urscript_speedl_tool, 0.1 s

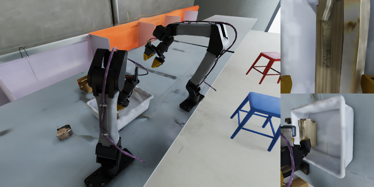R 56 363 806, -65 69 -32, 50 70 51, 92. L -151 508 550, -58 80 -13, 59 53 61, 68. Camera 601, 0 60 80, 100 0 0

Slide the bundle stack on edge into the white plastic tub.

speedl(in_tool([0.000, 0.000, 0.000, 0.00, 0.00, 0.00]), a=5) # right
rq_move(0) # right
speedl(in_tool([-0.007, -0.013, 0.002, 0.00, 0.04, 0.01]), a=5) # left
rq_move(64) # left
